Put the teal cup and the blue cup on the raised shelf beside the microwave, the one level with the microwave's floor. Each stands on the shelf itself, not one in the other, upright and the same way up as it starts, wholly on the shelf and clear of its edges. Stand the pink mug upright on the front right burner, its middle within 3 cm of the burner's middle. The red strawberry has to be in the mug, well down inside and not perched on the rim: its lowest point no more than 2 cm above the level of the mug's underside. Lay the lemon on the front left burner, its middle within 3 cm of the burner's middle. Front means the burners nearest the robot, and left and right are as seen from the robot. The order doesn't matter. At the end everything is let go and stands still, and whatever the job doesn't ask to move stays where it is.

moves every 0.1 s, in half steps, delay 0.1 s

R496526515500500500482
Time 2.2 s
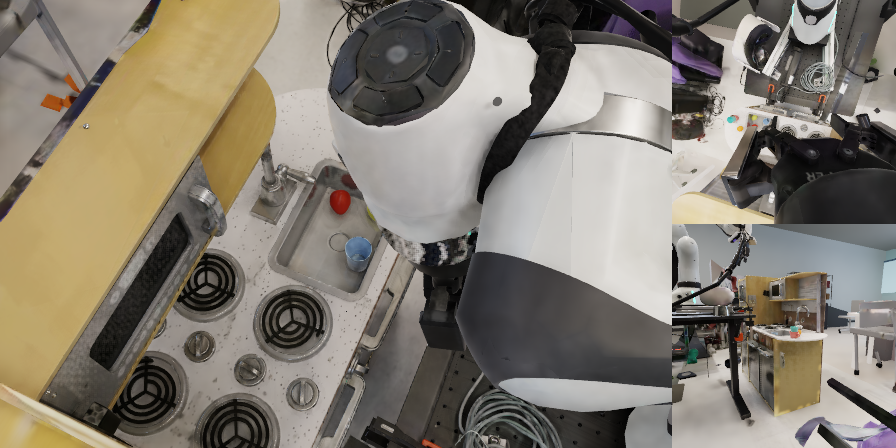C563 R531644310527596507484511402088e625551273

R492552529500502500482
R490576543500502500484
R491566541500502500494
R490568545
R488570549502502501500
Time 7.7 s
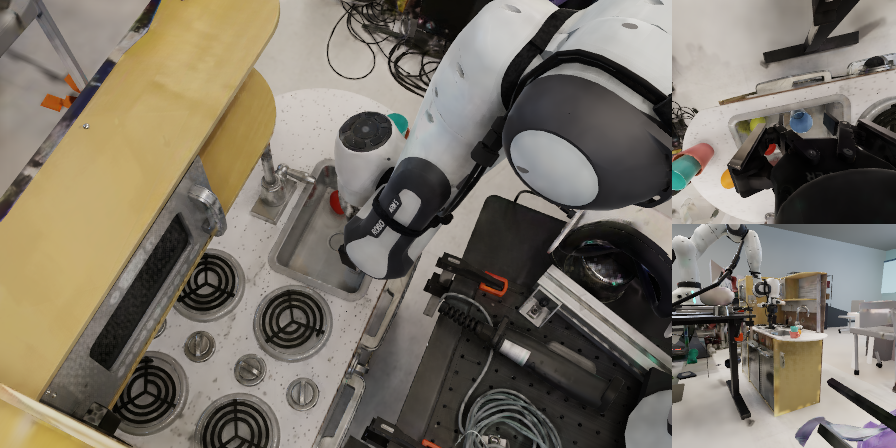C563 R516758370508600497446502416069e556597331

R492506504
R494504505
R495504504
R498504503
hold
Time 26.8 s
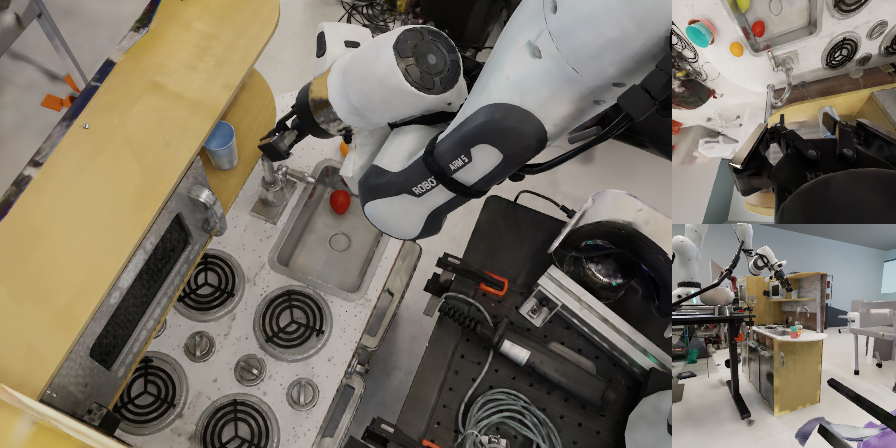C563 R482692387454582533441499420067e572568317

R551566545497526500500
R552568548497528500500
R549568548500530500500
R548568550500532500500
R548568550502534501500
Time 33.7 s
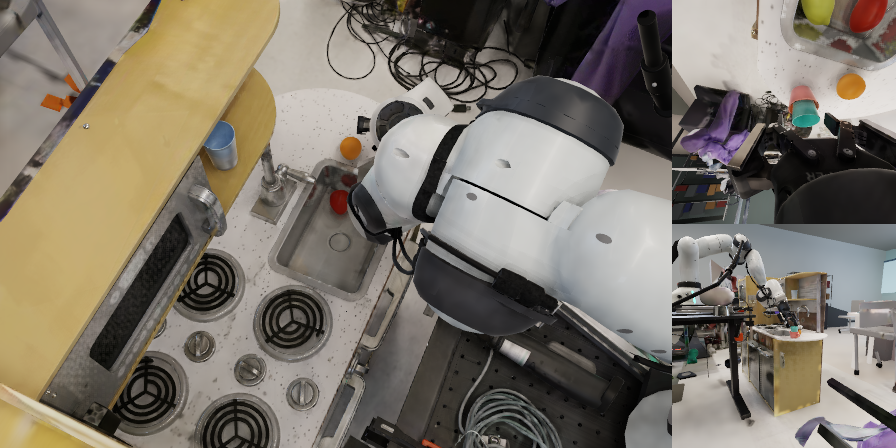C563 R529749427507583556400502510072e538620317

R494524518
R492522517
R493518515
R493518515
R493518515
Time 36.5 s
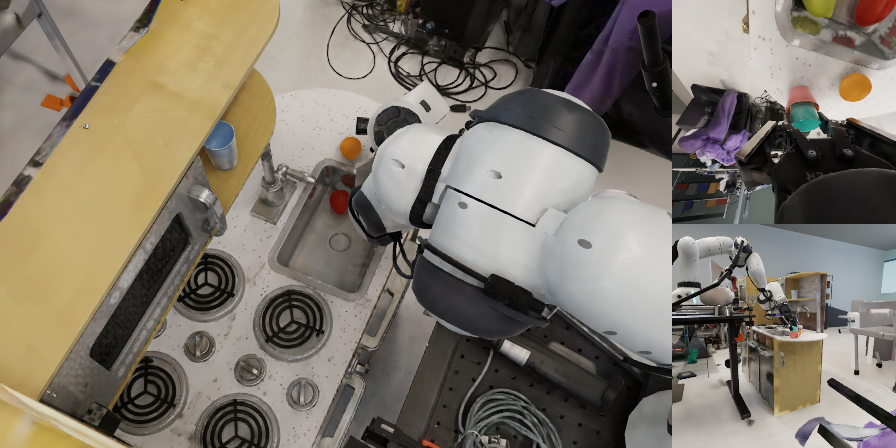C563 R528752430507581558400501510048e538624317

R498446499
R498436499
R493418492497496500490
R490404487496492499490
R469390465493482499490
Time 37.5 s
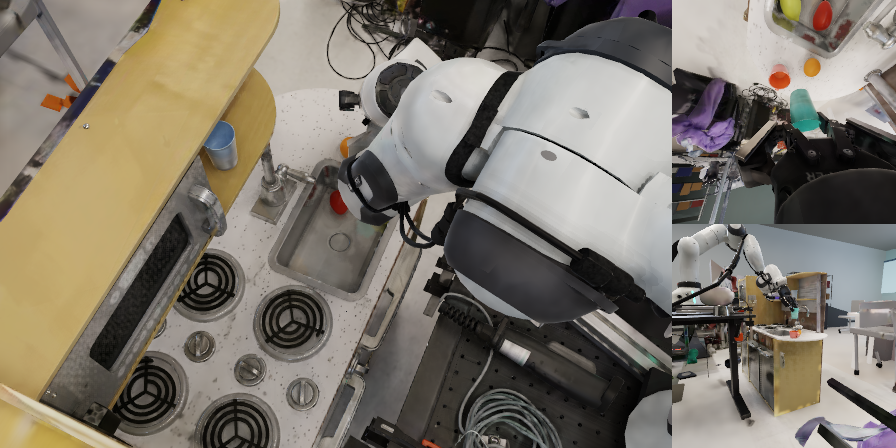C563 R516722422495582557400499492048e544597312

R411390413492444507490
R416390419497444508490
R422394424502444507490
R428396429506444505490
R436404433511444506490
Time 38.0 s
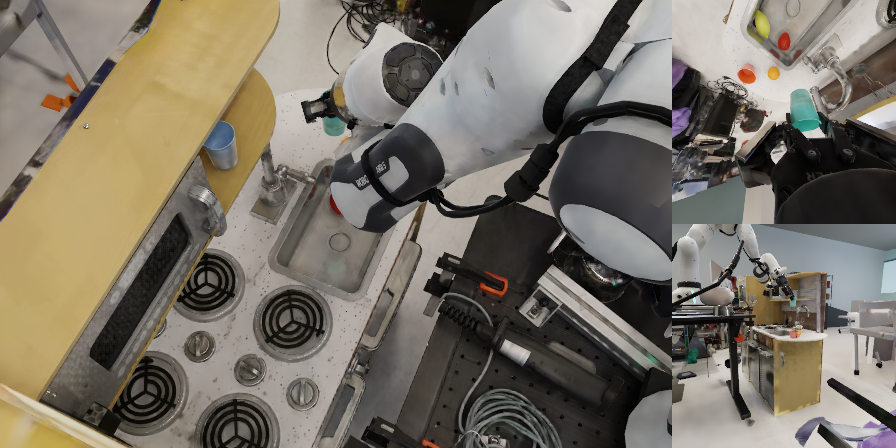C563 R498704405473583548409494460048e557577311

R441410436514444505490
R444416444515446507490
R446418453517448508490
R437430477517456508490
R430444499515464507490
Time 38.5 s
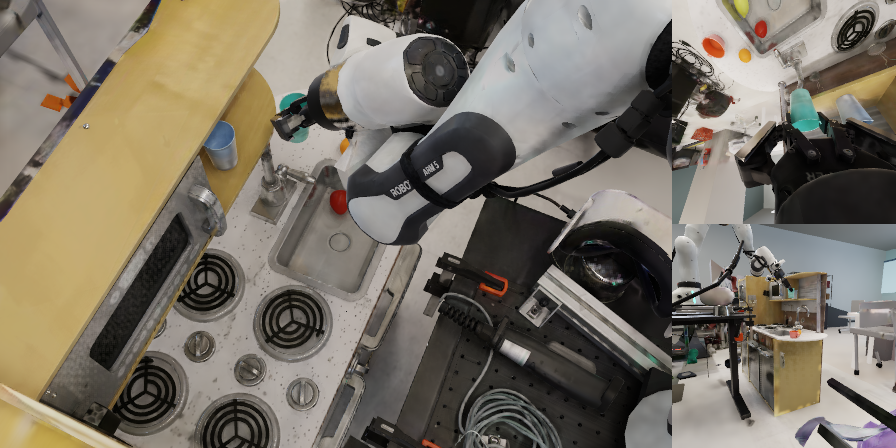C563 R484689391454578541428494431048e569568313

R433460514512472504490
R437486532509482505490
R444506546506490502490
R451524553
R456532554
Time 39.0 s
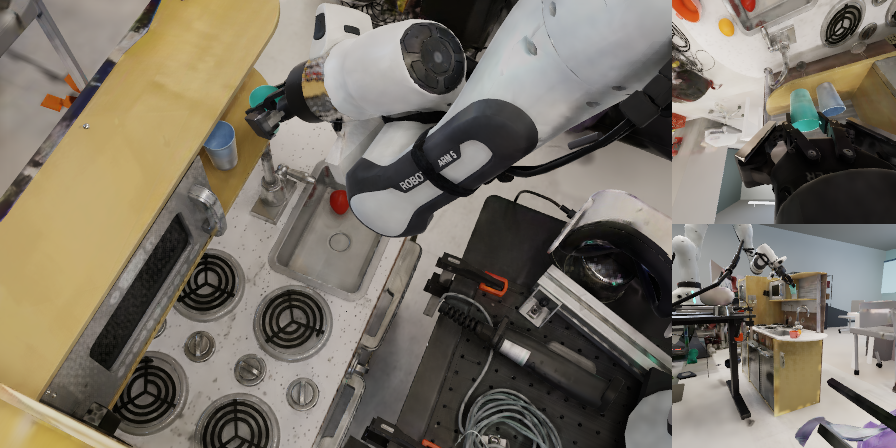C563 R475683390446575538439496421048e572568316

R463530547
R468528544
R473524542
R474522540
R475522539
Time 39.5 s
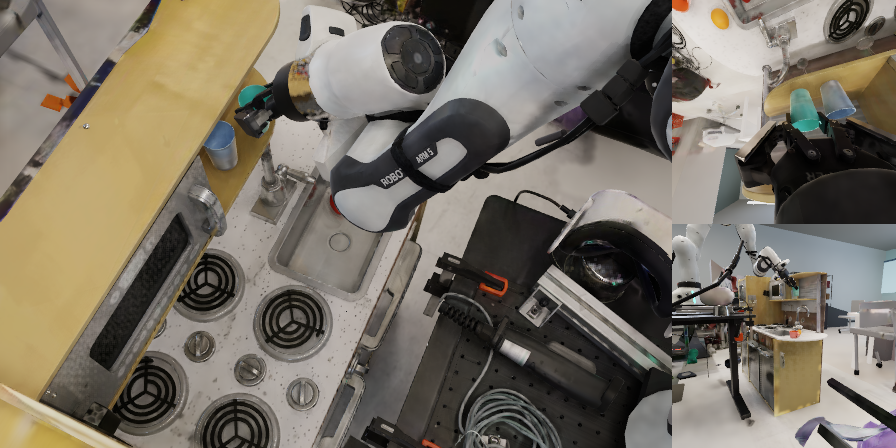C563 R470687393445575538439496421048e569572319

R477518536
R479518534
R479518534
R481516534
R484514531
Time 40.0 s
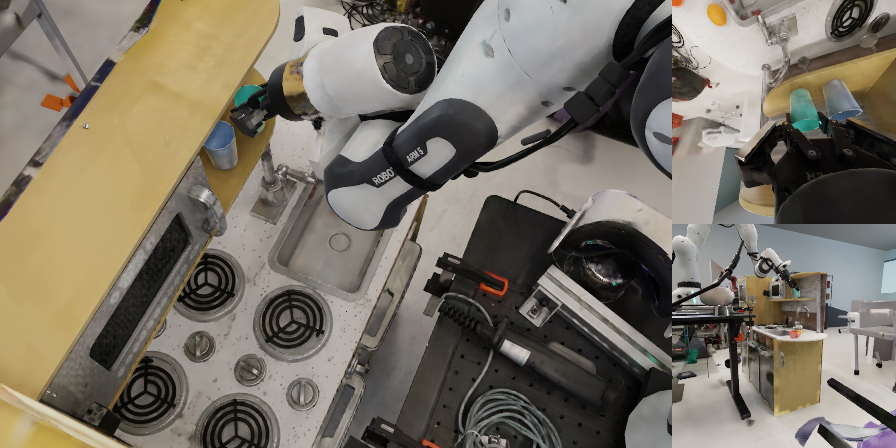C563 R469688394445574538439496421048e567574320

R485512529
R486510527
R489510527
R489510527
R490508525
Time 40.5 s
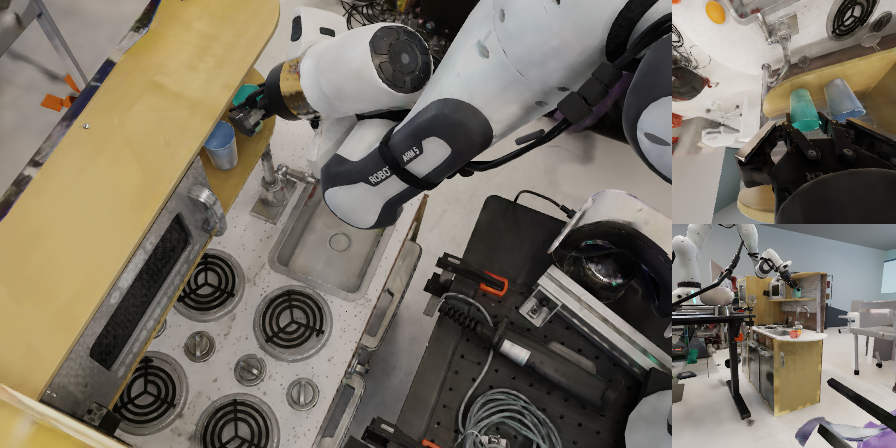C563 R468689395445574538439496421048e566575321

R492506519
R494504511
hold
hold
R501498496
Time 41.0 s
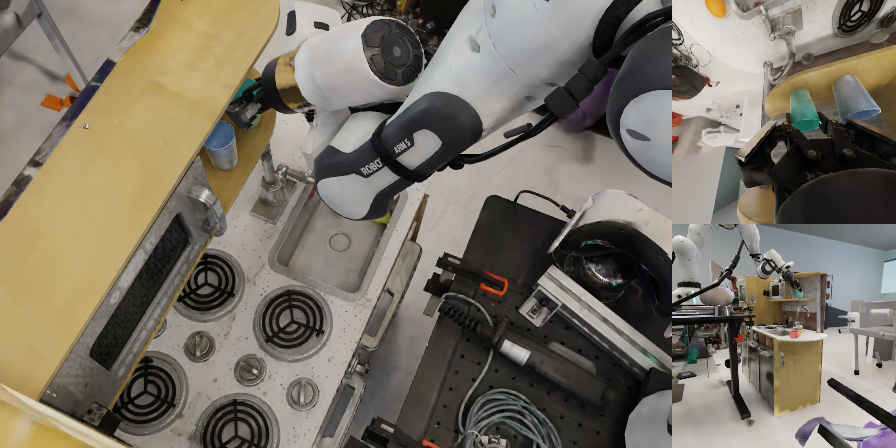C563 R466690398445575538440497420048e566577323

R504496495
R505496496
R504496498
R504496498
R504496498
R504496498
R504496498
R505496496500502500519
R505496496500502500519
R505498496500502500519
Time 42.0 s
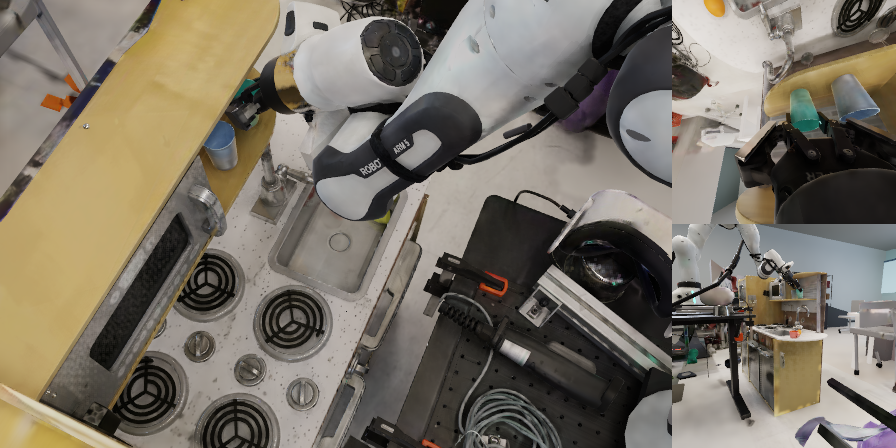C563 R466690398445574538440497420051e566577323

R506500495500502500513
R517484488
R528470481
R553474483500506497500
R579484490498512496500
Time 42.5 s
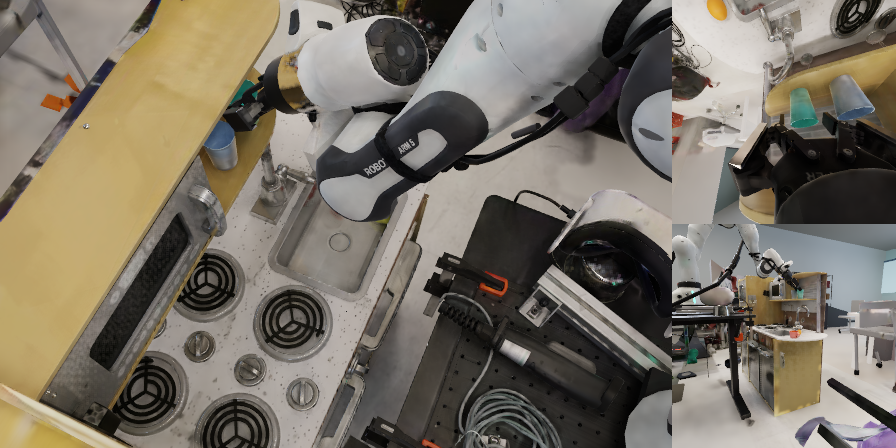C563 R468688397446575538439496421067e567575322

R584496497496514495500
R582518505496516495500
R575536515496518495500
R570552521496520495500
R547542518498514496500
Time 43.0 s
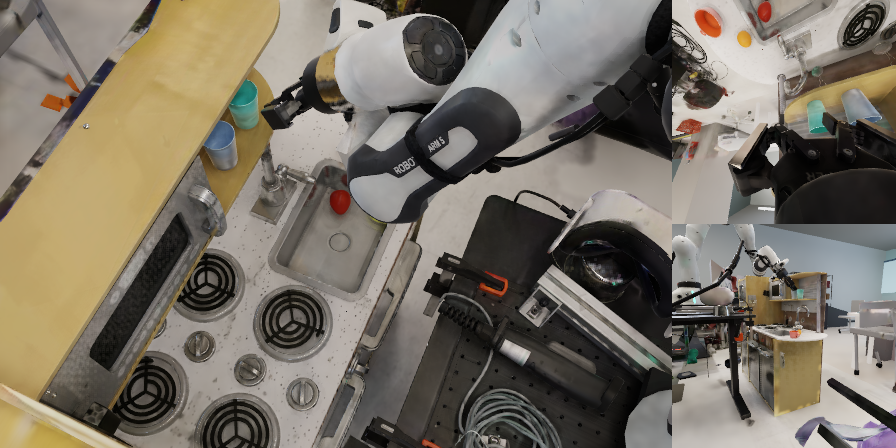C563 R484690398453578541431497427067e570570318

R540546523498514496500
R540554531498516496500
R547566537498520496500
R534556531498516499500
R534560531497520498500
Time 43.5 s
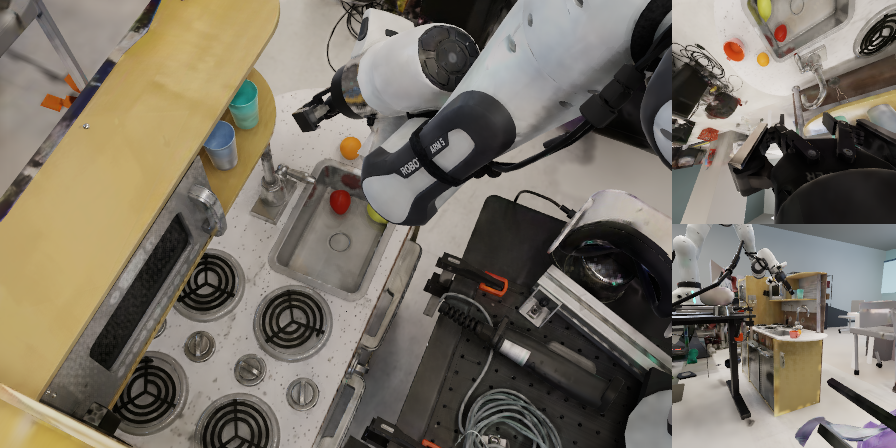C563 R495699402461582543424499435067e568572319

R536560535497522498500
R543566543495526496500
R527556536497520498500
R528560539495522496500
R530564543494526495500
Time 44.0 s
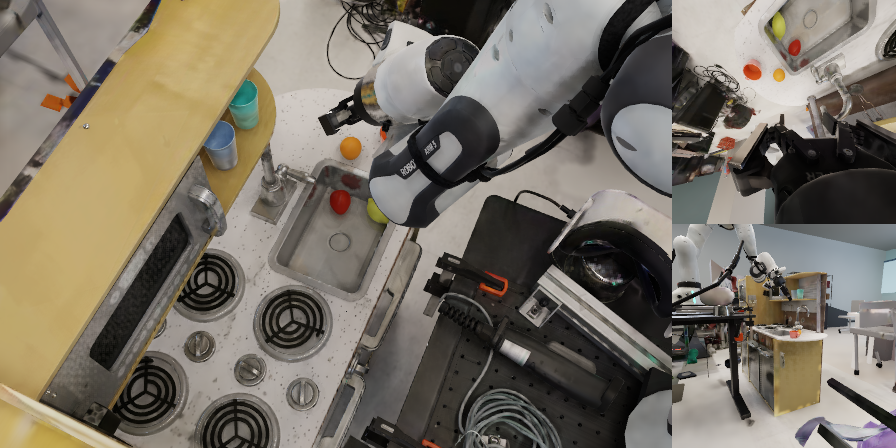C563 R506708406470585544416499445067e565576321

R536570548494530495500
R540574553492534494500
R540578556489538494500
R531572555491534495500
R528574555492534497500
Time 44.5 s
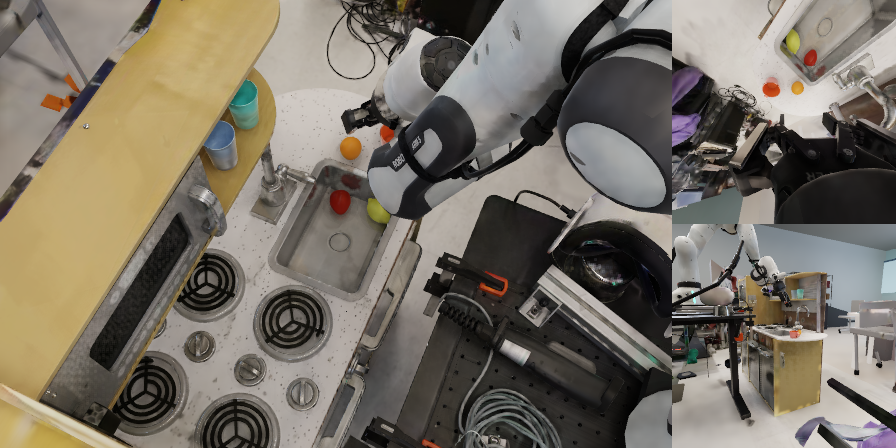C563 R517719411483589542407500463067e561582323

R528578555492534497500
R527578554492532497500
R523584556492528497500
R516584555494524498500
R510582553496522499500
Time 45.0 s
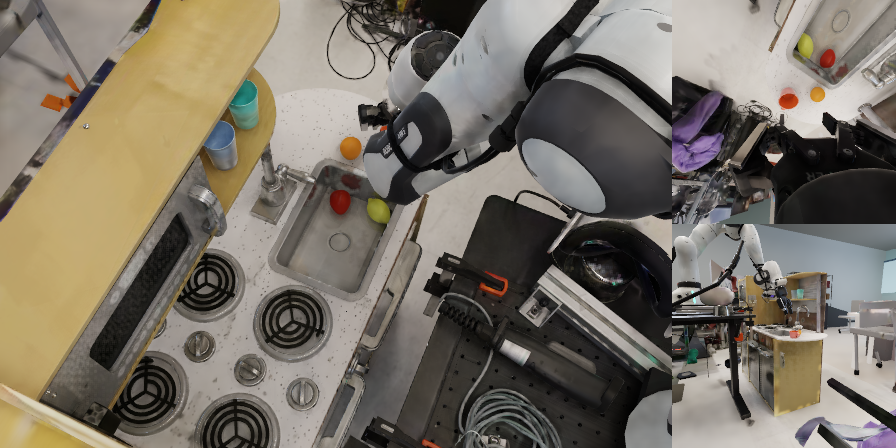C563 R525731417494593537402501482067e557590326

R506576551497518500500
R503564545500514500500
R498556542500510500500
R495548536502508501500
R493544532
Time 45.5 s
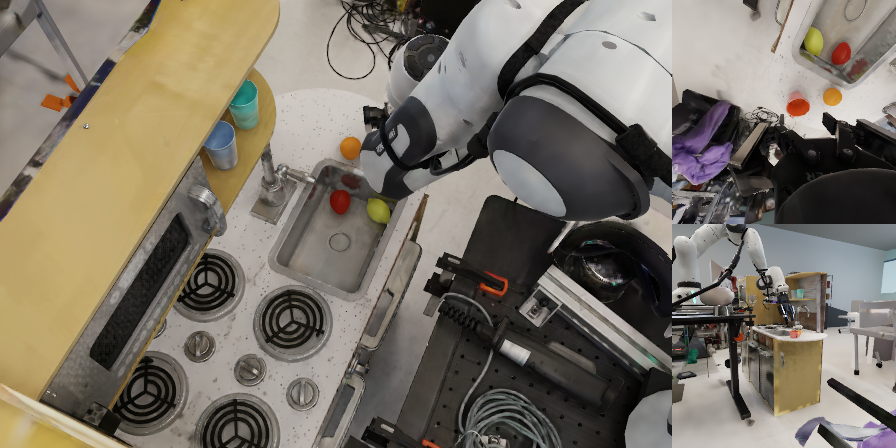C563 R529740421498594535400502491067e554598330

R492540529
R491538528
R491538528
R492538527500504503500
R492534524
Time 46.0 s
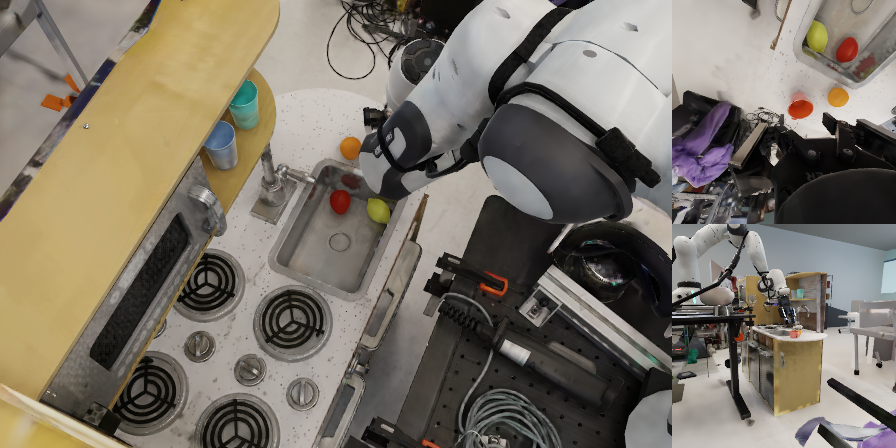C563 R529744423499594535400502492067e553602331

R488530521
R487526517
R486522515
R486522515
R487520513
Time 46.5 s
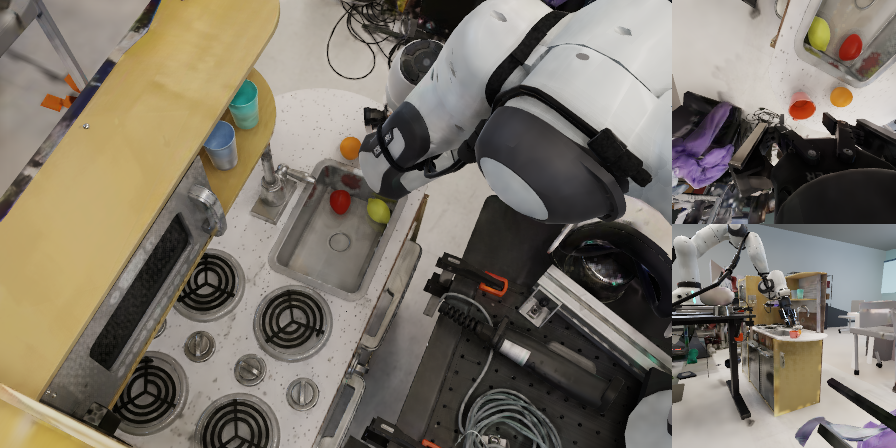C563 R529746424500594535400502493067e553604332

R490518513
R494514511
R497508508
R498502503
hold
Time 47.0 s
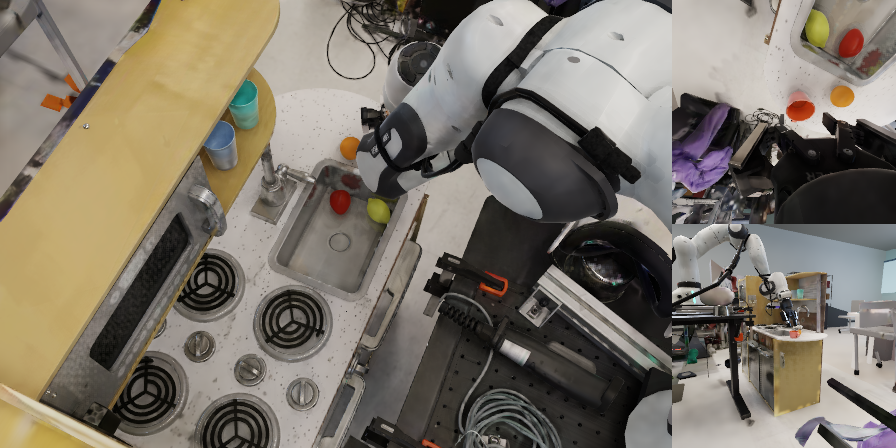C563 R528748426499594535400501494067e553607334

R500496497
R500496497
R502496497
R502496497
R502496497
R502496497
R502496497
R502496497
R503514500500502500519
R503530502500504500519
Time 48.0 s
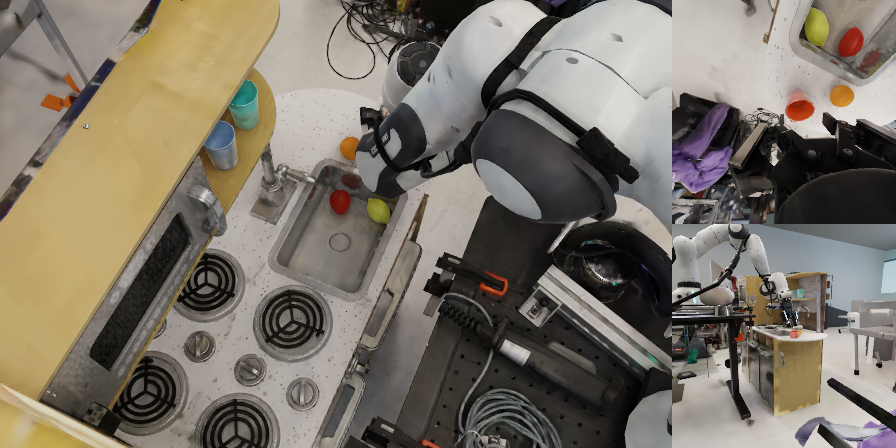C563 R528749427498594535400501494068e553607334

R504540505498506499516
R503548510498506499507
R499542512
R496538515
R497534518
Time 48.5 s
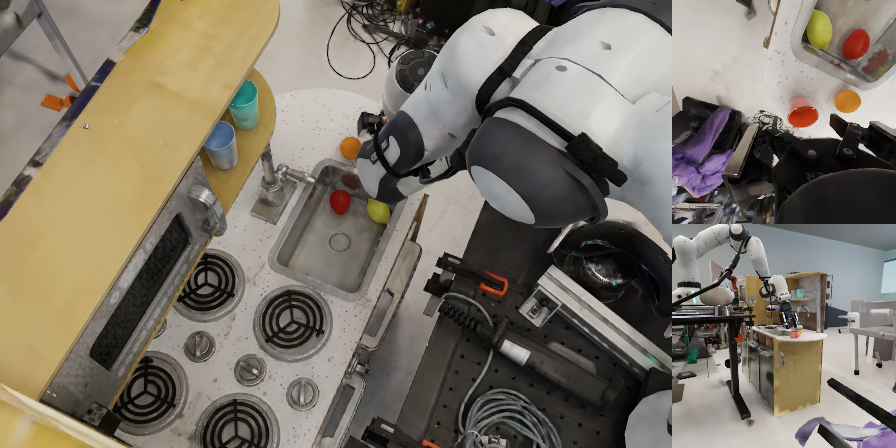C563 R529753426500594534400501497086e553610335

R497532518
R497532518
R496528515
R496528515
R495528514
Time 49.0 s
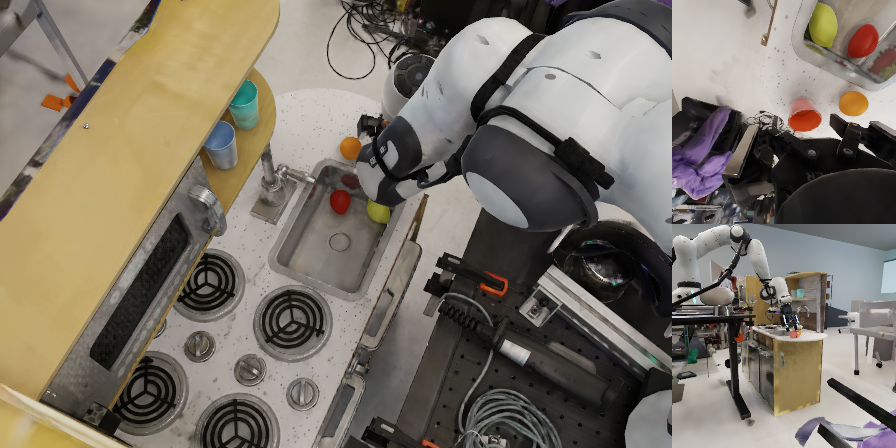C563 R529756427500594534400501497086e552614336

R496524512
R494520511
R495516509
R495514509
R497514508
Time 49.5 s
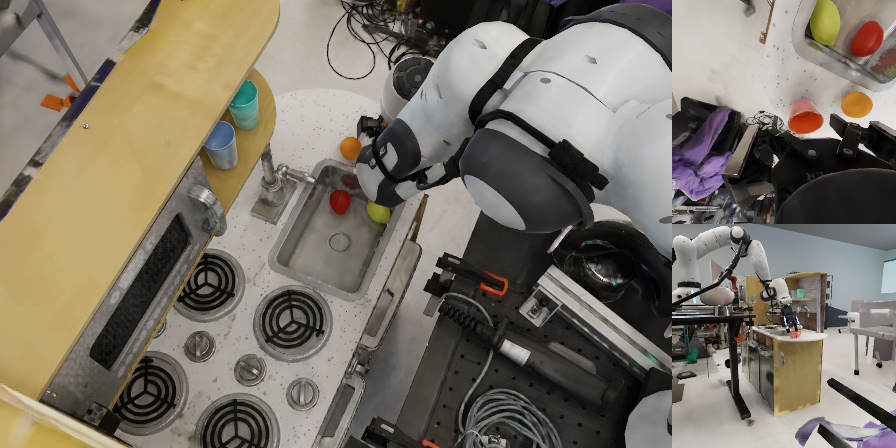C563 R529758428500594535400501497086e552616336

R497514508
R498512506
R498510503
R499506502
hold
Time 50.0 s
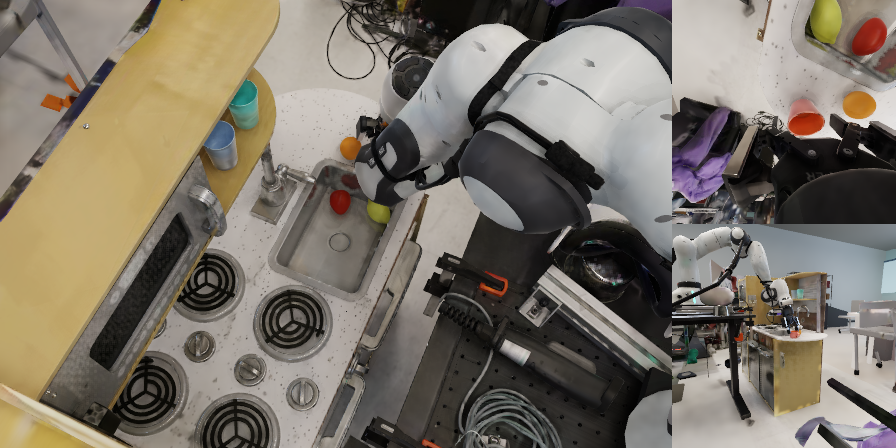C563 R528759429500594534400501497086e552617337

hold
hold
hold
hold
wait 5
R500498497501500498460
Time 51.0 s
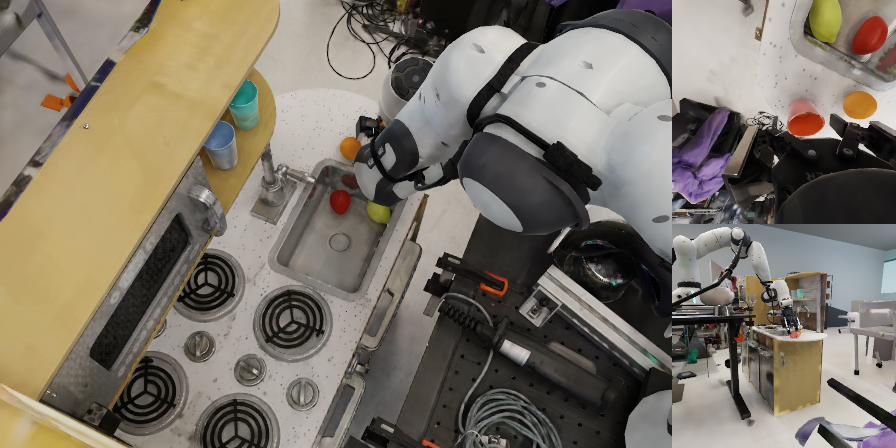C563 R528760429500594534400501498086e552618337

R500496497501500498460
R500496497501500498460
R500496497501500498460
R501496498501500498460
R503496500501500498460
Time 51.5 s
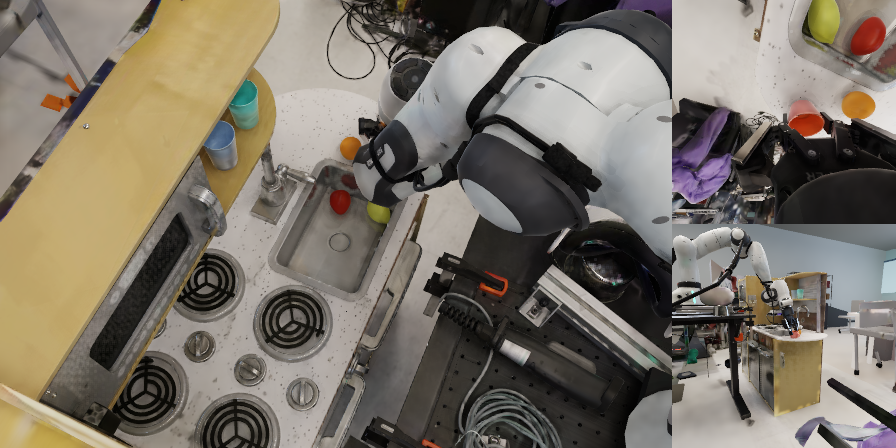C563 R528760429500594534400501498058e552618336

R501480493501500498460
R497464485500502500460
R480444454500498500490
R462430425500496500490
R455444404498492499490
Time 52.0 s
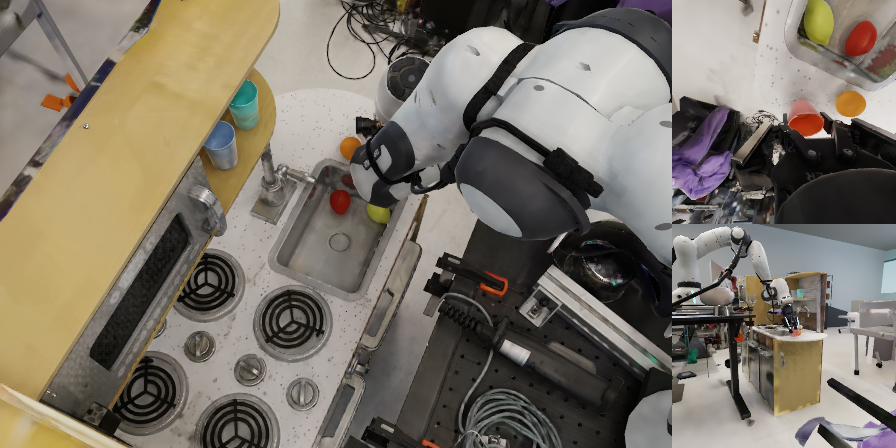C563 R526756427500594535400501496058e551615334

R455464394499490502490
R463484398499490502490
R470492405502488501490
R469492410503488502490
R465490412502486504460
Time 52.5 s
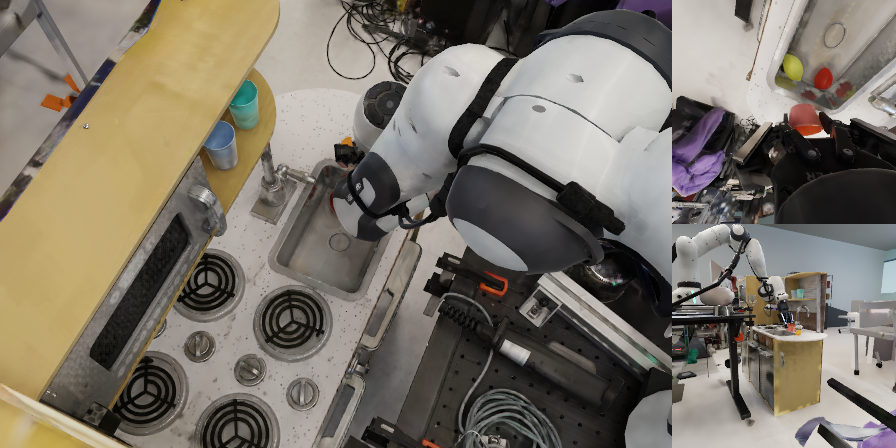C563 R516752409499594533401503489053e546607324

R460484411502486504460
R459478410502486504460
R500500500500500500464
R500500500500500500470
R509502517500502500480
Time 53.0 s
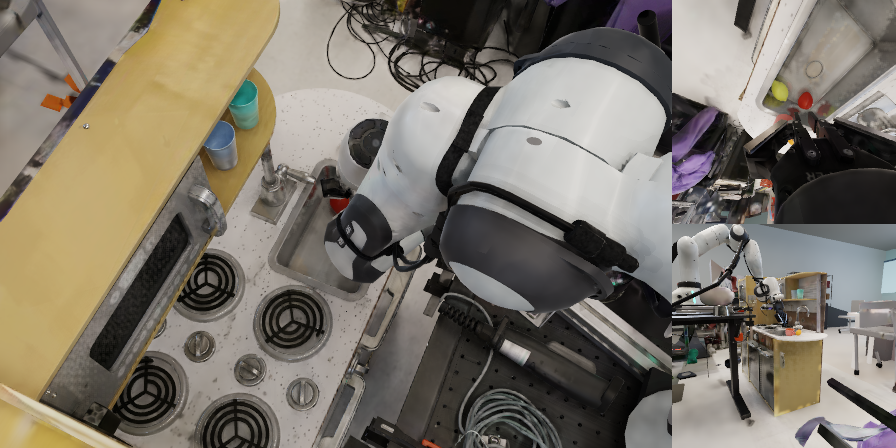C563 R511752396497594533402503481017e542604316

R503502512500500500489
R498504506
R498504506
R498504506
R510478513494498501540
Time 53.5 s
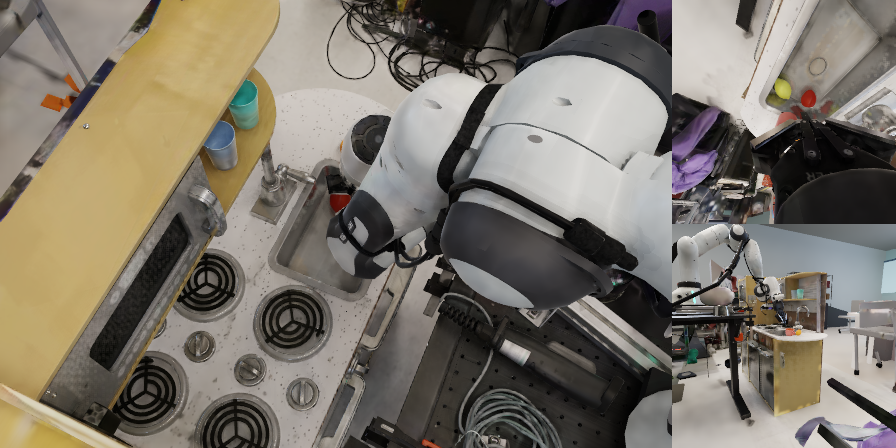C563 R512751397497594533402504482001e543603317

R524452518489496501540
R531444529483494502540
R531442532482492504540
R528450526482492504540
R517474518486492505540
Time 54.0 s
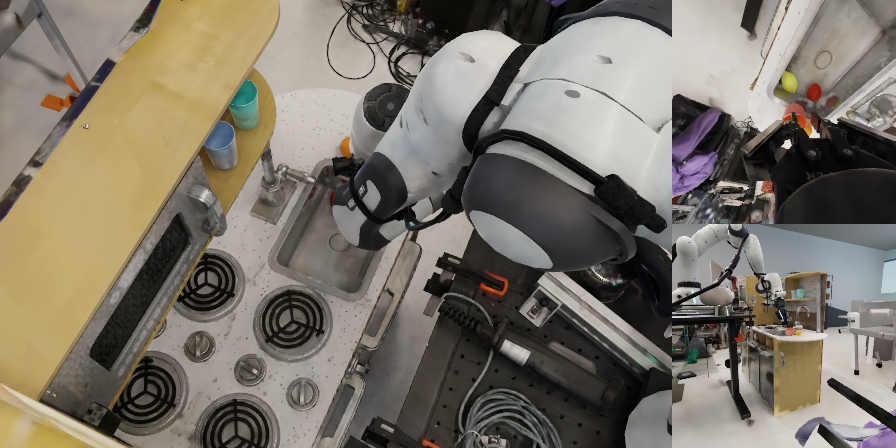C563 R516746402497596528402503482034e548599322

R505496506490494503540
R496510499495494504533
R490518500497494500524
R489520504499494502515
R489522511499494502506
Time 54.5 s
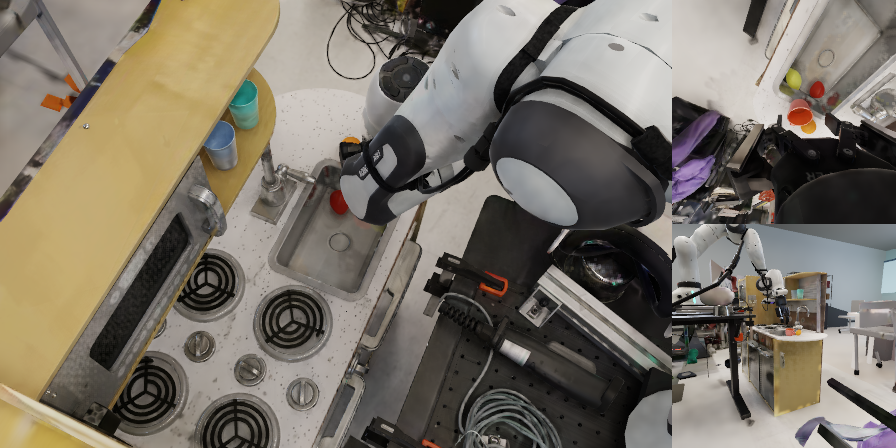C563 R519745404496597523402500480077e553596327

R489526517
R491522518
R492518517
R490514513
R490510510
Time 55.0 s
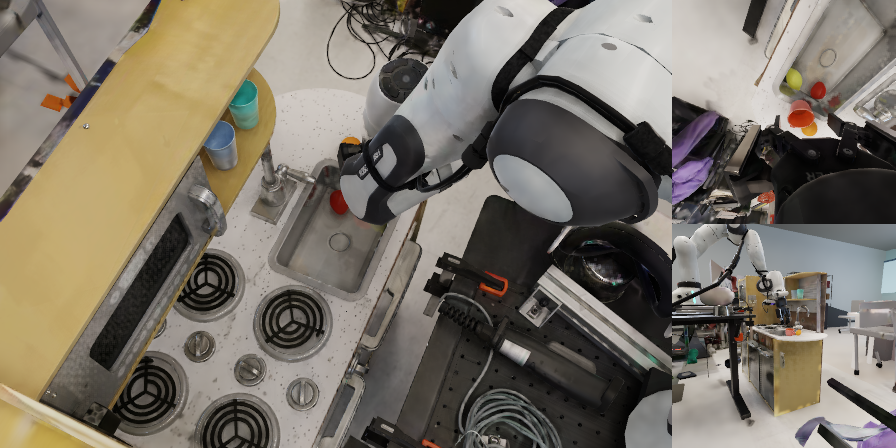C563 R518747405496597522402500480081e553598329

R491508508
R495506506
R498504503
hold
hold
